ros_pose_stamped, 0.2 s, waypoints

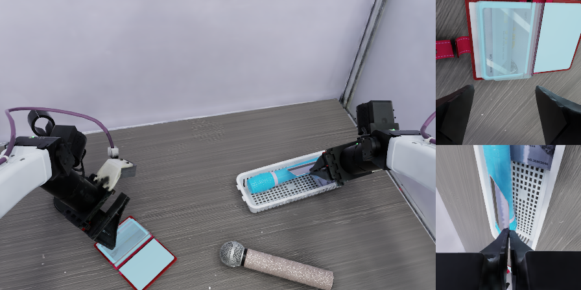R 418 -325 103, 55 7 -83, -83 -11 -55, 0. L 377 161 63, -1 -39 -92, -75 -60 26, 72. Camera -41 5 741, 67 -14 -73, -20 -98 1
right_pose: {position: {x: 0.4184, y: -0.3245, z: 0.1027}, orientation: {x: -0.720, y: 0.631, z: -0.192, w: 0.216}}
right_gripper: {position: 0.0004}
left_pose: {position: {x: 0.3766, y: 0.1608, z: 0.0625}, orientation: {x: 0.892, y: -0.406, z: 0.079, w: 0.184}}
left_gripper: {position: 0.0725}

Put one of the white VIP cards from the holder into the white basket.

right_pose: {position: {x: 0.4213, y: -0.3265, z: 0.1018}, orientation: {x: -0.726, y: 0.627, z: -0.182, w: 0.218}}
right_gripper: {position: 0.0000}
left_gripper: {position: 0.0731}
